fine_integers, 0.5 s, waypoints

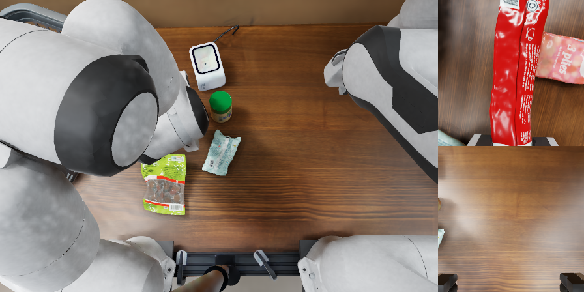R 335 -257 339, 0 2 -100, -2 -100 -2, 78. L 383 121 77, 5 -15 -99, 98 18 2, 28. Camera 26 26 902, 32 2 -95, 0 -100 -2
33542,-25732,33851,-31177,257,-50,7800,38301,12082,7676,19249,23027,-1304,2751

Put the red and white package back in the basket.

33388,-25170,33635,-31116,389,48,7800,37532,13729,16469,19648,22841,-1647,2364
